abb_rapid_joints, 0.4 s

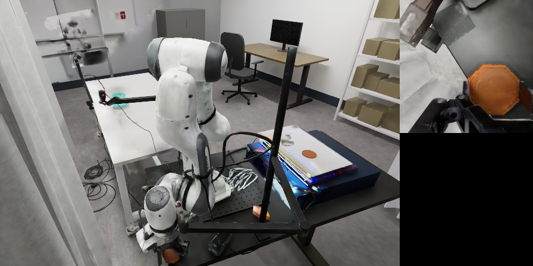R joints 69 11 -12 -165 8 166 -10, -234 174 12, 15 -9 -99, -52 -85 0, 63. Camera -766 255 836, 81 -28 -51, -33 -94 0
MoveAbsJ [68.9,11.3,-12.4,-165.0,8.5,165.8,-9.8], vmax, fine, tool0;
g_MoveTo 63.0;

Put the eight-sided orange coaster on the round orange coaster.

MoveAbsJ [72.3,-1.8,-17.7,-168.2,-3.6,156.4,-2.1], vmax, fine, tool0;
g_MoveTo 23.5;
